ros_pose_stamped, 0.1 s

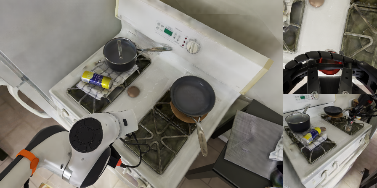R 485 54 143, 38 9 -92, -1 -99 -10, 42. Camera 328 -118 827, 40 21 -89, 47 -88 1
pose: {position: {x: 0.4850, y: 0.0538, z: 0.1435}, orientation: {x: -0.980, y: 0.016, z: -0.191, w: 0.048}}
gripper: {position: 0.0417}

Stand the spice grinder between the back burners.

pose: {position: {x: 0.5752, y: 0.0637, z: 0.1428}, orientation: {x: -0.983, y: -0.002, z: -0.184, w: 0.017}}
gripper: {position: 0.0020}
